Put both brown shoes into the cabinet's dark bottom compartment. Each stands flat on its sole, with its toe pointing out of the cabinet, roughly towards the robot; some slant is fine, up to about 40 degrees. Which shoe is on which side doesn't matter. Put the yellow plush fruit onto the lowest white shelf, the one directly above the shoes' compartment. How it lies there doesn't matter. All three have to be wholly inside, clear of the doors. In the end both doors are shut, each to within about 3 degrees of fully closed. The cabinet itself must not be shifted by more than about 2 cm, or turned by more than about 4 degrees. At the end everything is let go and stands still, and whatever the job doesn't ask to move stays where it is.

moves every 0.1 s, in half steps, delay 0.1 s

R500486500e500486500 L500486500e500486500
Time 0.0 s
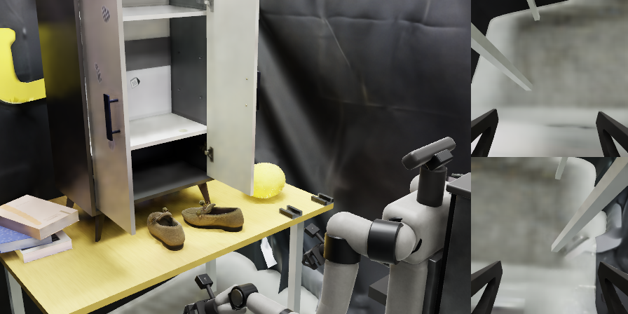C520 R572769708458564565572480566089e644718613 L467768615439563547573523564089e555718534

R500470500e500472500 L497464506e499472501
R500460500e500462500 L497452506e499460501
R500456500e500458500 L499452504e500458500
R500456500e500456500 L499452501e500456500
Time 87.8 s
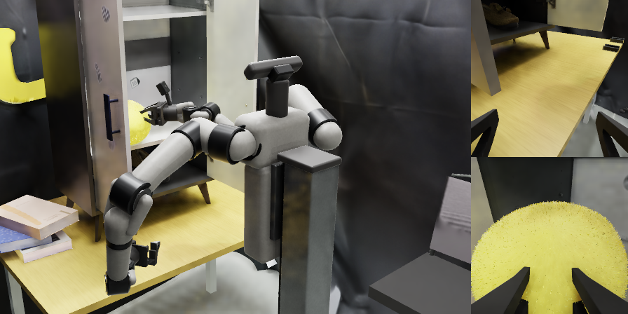C520 R415629716402507518518501598031e534660677 L432707627529508595596502471089e439634551

R467486558500518497490
R462480570501522496490
R475472541503514500490
R473470537503514502490
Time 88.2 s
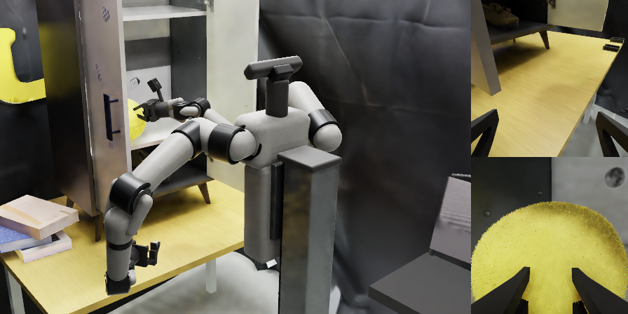C520 R409630726404512527528502596031e527655678 L432707627529508595596502471089e439634551

R465480554502518501490
R466482562501518498490
R478476534502510501490
R480480525503506502490
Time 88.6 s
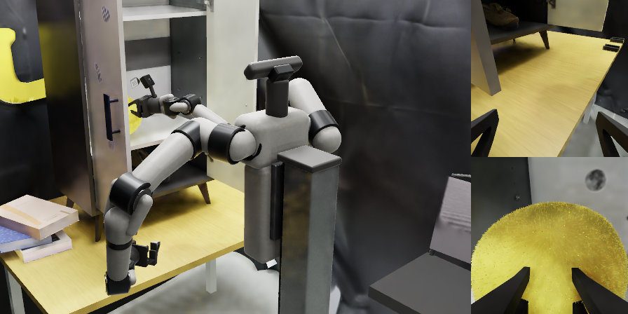C520 R403629736408513537537502593031e519647678 L432707627529508595596502471089e439634551

R478492528503506502490
R482502532503506500490
R484498523
R488486511
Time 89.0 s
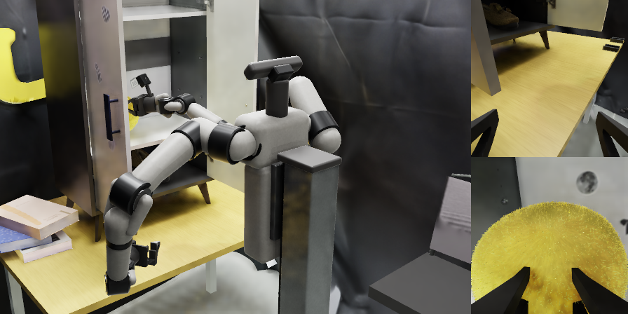C520 R400630741409513540540501592031e515643678 L432707627529508595596502471089e439634551

R491484508
R490492510
R491494511
R491496511
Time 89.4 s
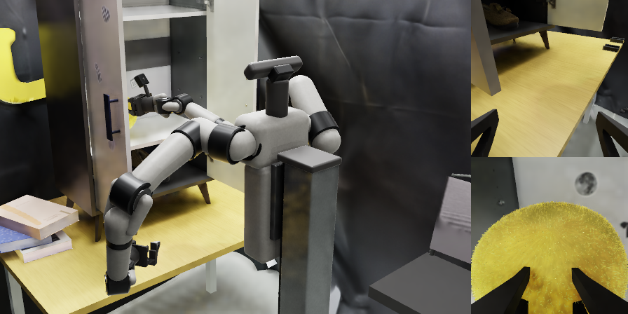C520 R398631743409513540540501592031e513640678 L432707627529508595596502471089e439634551

R491494511
R491492511
R493488505
R498486503
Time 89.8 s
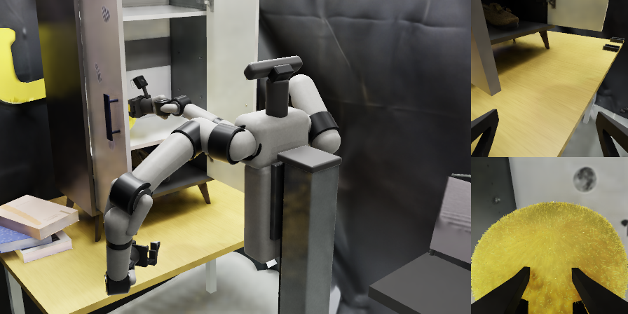C520 R396632745409513540540501592031e512638678 L432707627529508595596502471089e439634551

R499488502
R499488502
R499486502
R499486502
R499490502
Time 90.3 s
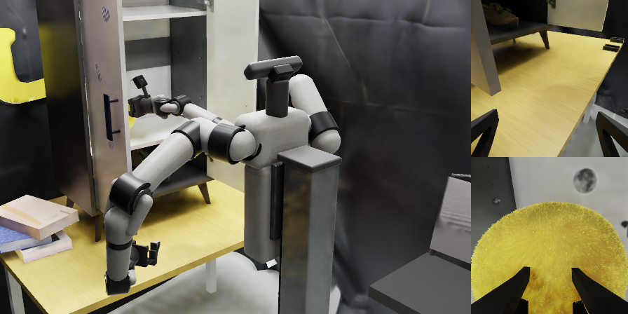C520 R396632744409513540540501592031e512638678 L432707627529508595596502471089e439634551

R500496503
hold
hold
hold
R500500500500502500540
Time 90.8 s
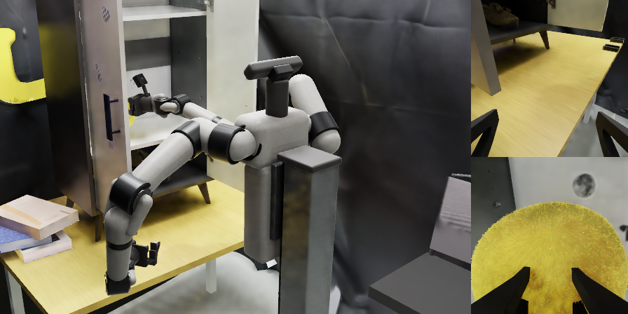C520 R396630745409512540540500592031e512637678 L432707627529508595596502471089e439634551

R500502500500502500540
R500502500500500500540
R502506501498502499534
R503508502498502499519
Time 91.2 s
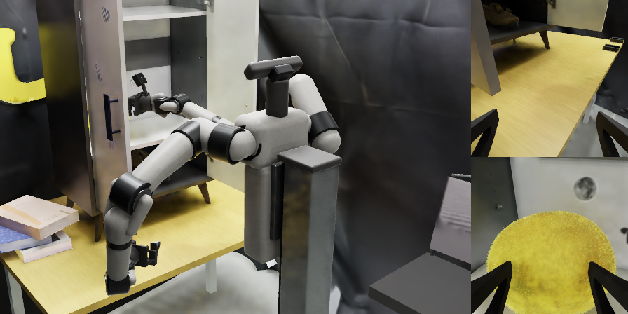C520 R396629744409511540540500592081e511637678 L432707627529508595596502471089e439634551

R503508502498502499509
R502508501
R502506501
R500504500
R527498488
R553490476
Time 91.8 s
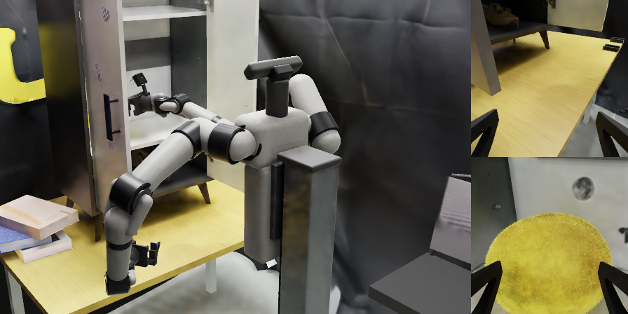C520 R397628744409511541541500591089e514640678 L432707627529508595596502471089e439634551

R566494471502498501500
R570512476498496499500
R563516476
R557506467502492501500
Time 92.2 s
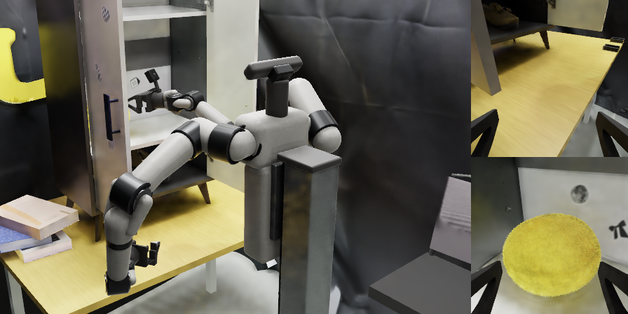C520 R410625738409510539540501592089e523651679 L432707627529508595596502471089e439634551

R553502453503486505500
R554510451501484506500
R532518469497490500500
R530514465500488500500
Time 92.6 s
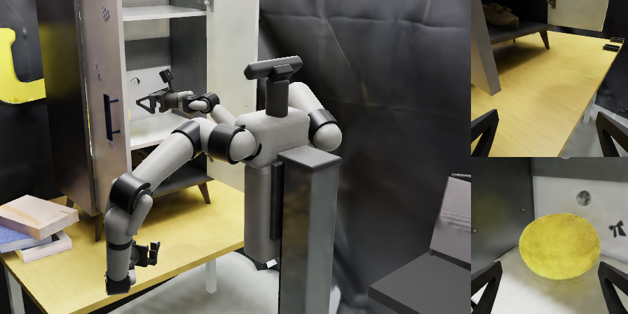C520 R420623730406504533533501594089e533659679 L432707627529508595596502471089e439634551

R536504457502484504500
R539504457501484506500
R531514468500488503500
R522510479502492501500
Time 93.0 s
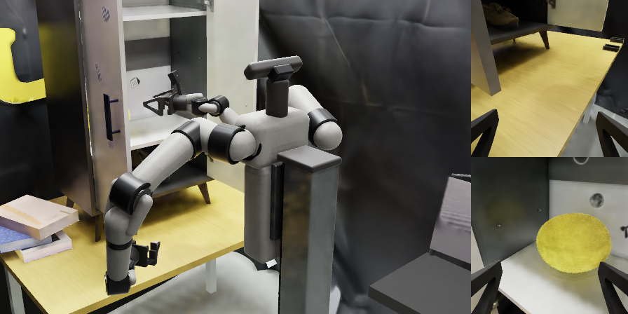C520 R427622723403500524524500597089e539663678 L432707627529508595596502471089e439634551

R518506481500492503500
R516504480499492502500
R515506481499492502500
R512504484502492501500
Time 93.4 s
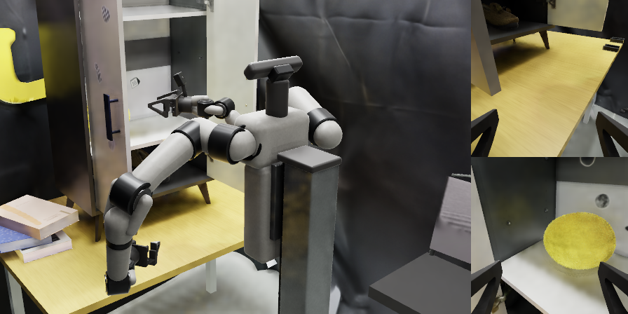C520 R430622719402499521521500598089e543665677 L432707627529508595596502471089e439634551

R511506486
R511504486499494502500
R511502483500494503500
R509506489
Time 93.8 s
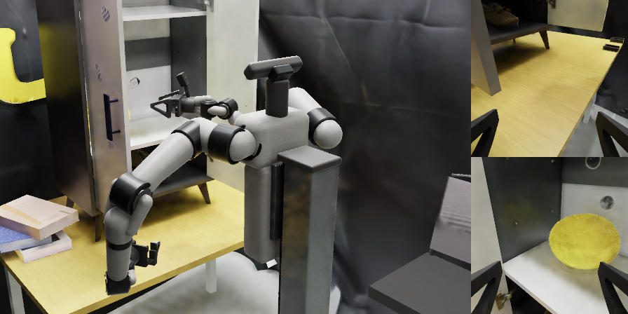C520 R432621718402498518518500598089e545666677 L432707627529508595596502471089e439634551

R505506491
R502504494
R502504494
R501504496
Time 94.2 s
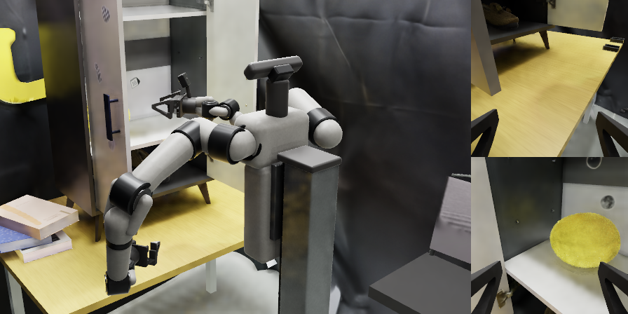C520 R432622717402498518518500598089e546667676 L432707627529508595596502471089e439634551

R501502496
R501502496
hold
hold
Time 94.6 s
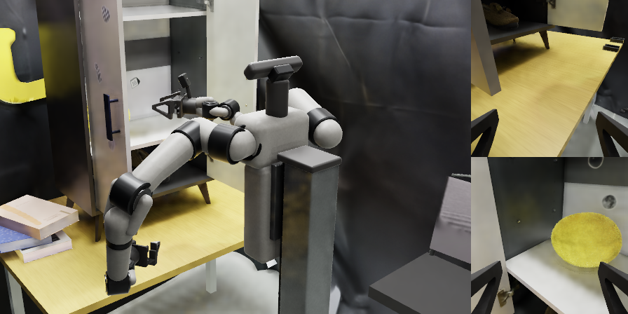C520 R433622717402498517517500598089e547667676 L432707627529508595596502471089e439634551

hold
hold
R501526483500496503460
R505548465501492506460
R506574457500490503460
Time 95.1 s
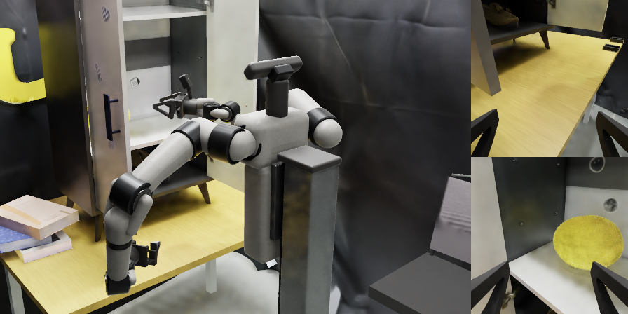C520 R433625713401494514514500599055e549669674 L432707627529508595596502471089e439634551

R508574461500492503460
R511568460502492504462
R506544474502494501478
R516546480502496501500
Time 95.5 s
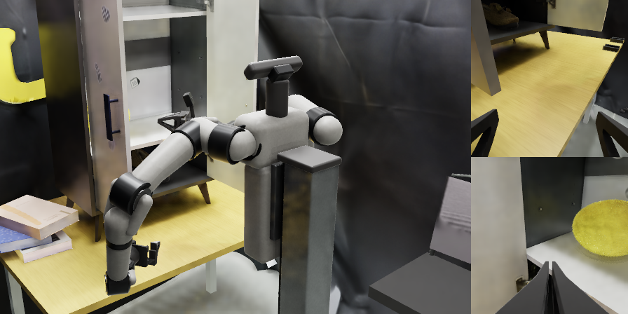C520 R435638706401492508508501600000e557674668 L432707627529508595596502471089e439634551

R526548474503494505500
R532570469500492503500e558514475
R519556482e542504490
R529544490501498498500
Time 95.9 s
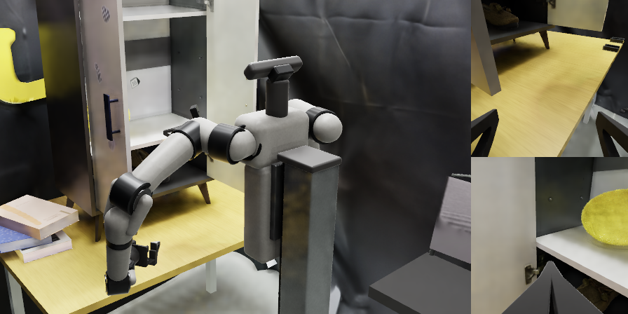C520 R440645702401488504505498600000e565677664 L432707627529508595596502471089e439634551

R543540491500496503500
R556558491
R537544496
R538530497500498500500
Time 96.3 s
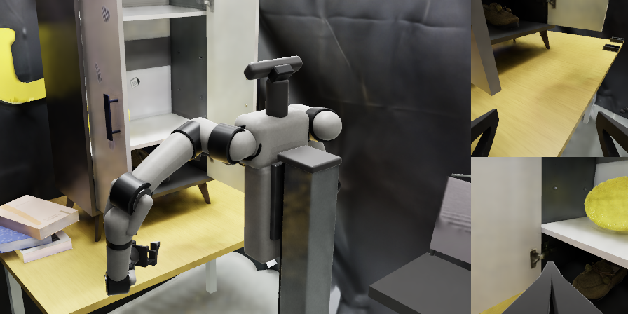C520 R448654700401487502503499600000e574677660 L432707627529508595596502471089e439634550

R553526504e553490491
R566540504500498500500e565486486
R540538498
R540532498
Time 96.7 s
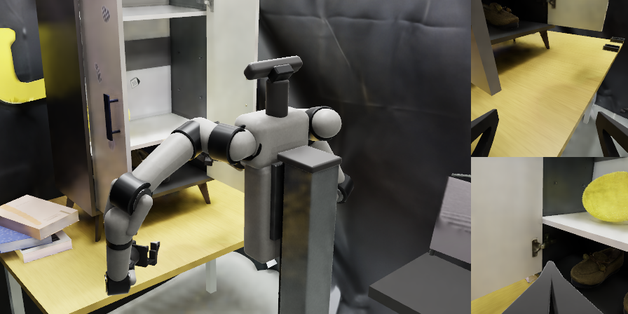C520 R460660701401486501502498600000e585676656 L432707627529508595596502471089e439634550

R553528501500498503500
R566542504
R540536498e537486492
R538534500e537482496
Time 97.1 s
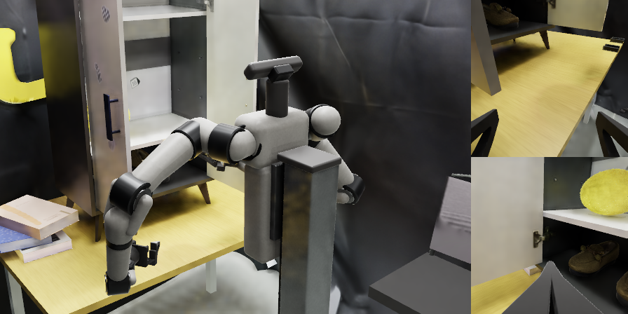C520 R470665701401485500500498600000e592674652 L432707627529508595596502471089e439634551

R552532506499500502500
R565544506
R541542500
R542538502498498499500
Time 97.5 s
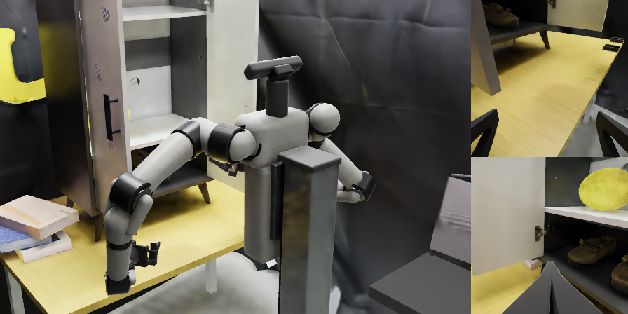C520 R480669701401483500500498600000e599671648 L432707627529508595596502471089e439634551

R555534505e528484487
R565546511e534482483
R542538502
R542534502497500500500
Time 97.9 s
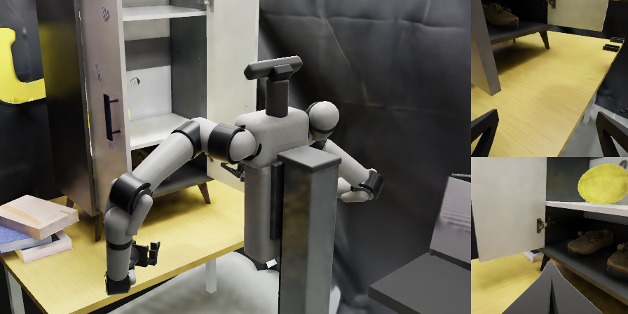C520 R490674702402482498499498600000e604669645 L432707627529508595596502471089e439634551

R555534505
R567548510
R543534504
R543532504498498499500
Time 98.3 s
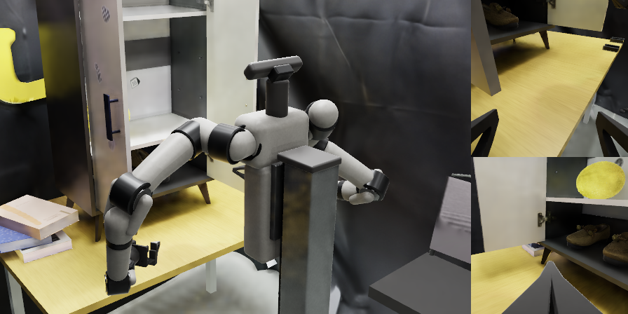C520 R500679703402481498498498600000e607668641 L432707627529508595596502471089e439634551

R555534505e512492492
R567546510
R542532502
R543530506497500500500
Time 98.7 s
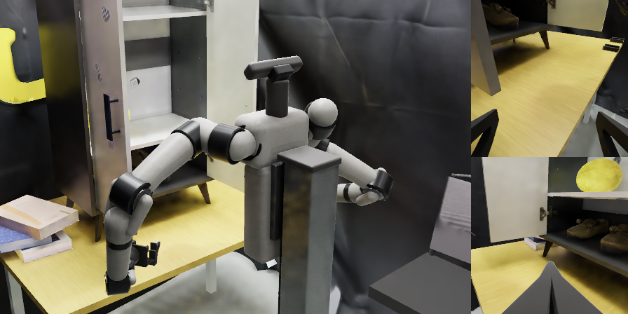C520 R510685703402481496497498600000e609666639 L432707627529508595596502471089e439634551

R557532509
R569544516
R543530506
R533518529499498494500 L485488509498500499460
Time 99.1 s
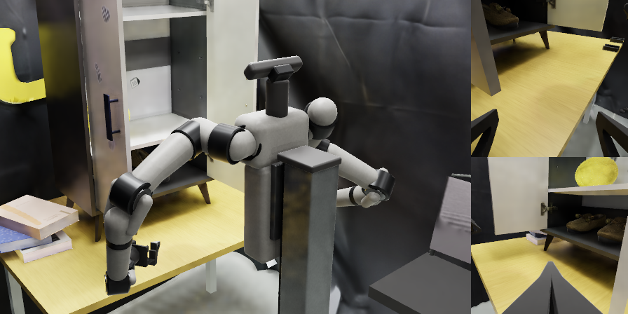C520 R521691705402480496496498600000e609666639 L432707627529508595596502471089e438633551

R536514551501494493500 L469476519498502499460
R539514567502494488500e488502541 L464470523499504502460
R510496567502492488500e487500548 L457466525499504502460
R491486572500494487500 L452462531497504500462
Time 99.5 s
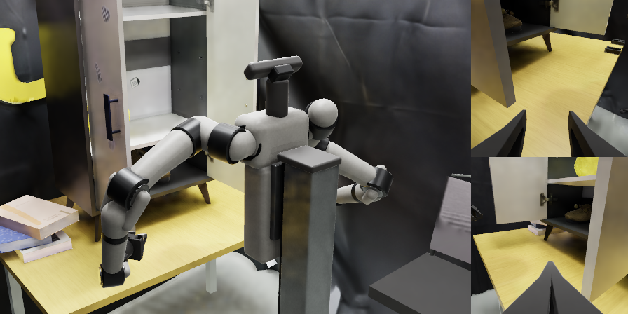C520 R527693715401487491491498600000e608665645 L426702631531509595595501469021e437630551

R481480575501494486500 L444458535497504500479
R487486551502496491500 L464470523
R485490547500496490500 L467474522499504502500
R482494555498494486500 L458474528496506499500
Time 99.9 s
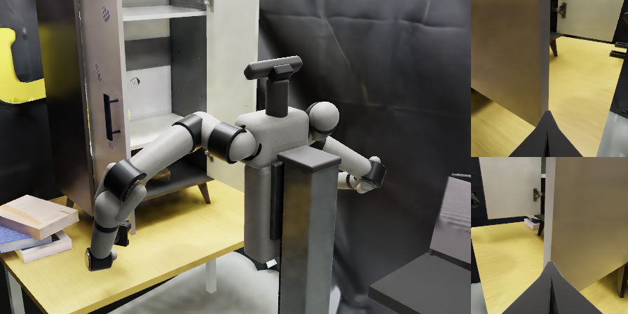C520 R525689725401492488488497599000e606662655 L418695636533510594594501467000e435626552

R480484571500494484500 L445466533497506500500e495498503
R483478553503496490500 L459470526e497502500
R483482550503496490500 L470484522498504499500
R478496554500494484500 L467498522492506494500
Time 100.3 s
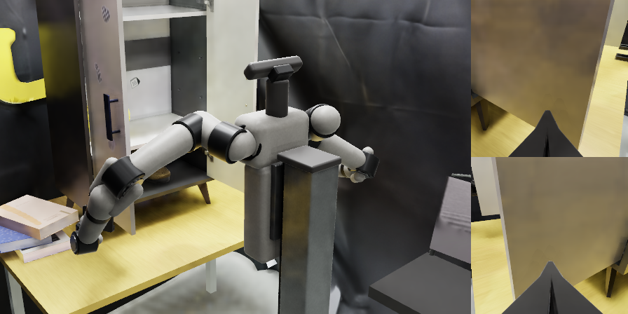C520 R521685736401499484484498599000e603658665 L408688643536512593593503464000e434625554

R475486567499492482500 L443476536497504498500
R480472553503496490500 L458474528
R466478511505500494500 L493484538
R448502472503502490500 L517492552498504499500
